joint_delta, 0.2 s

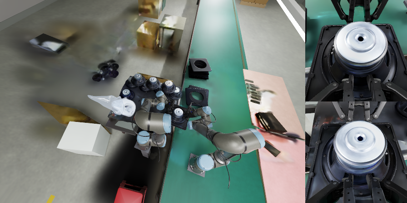R joints -56 -97 -133 -19 117 -49, 407 -20 114, 3 57 -82, 100 -4 0, 32. L joints -75 -90 -131 -60 58 110, 412 105 115, -2 -58 -82, -100 4 0, 32. Camera -263 91 1304, 51 19 -84, 37 -93 1

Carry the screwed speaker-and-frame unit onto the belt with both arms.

R481511493489509480501 L476499497518494473501
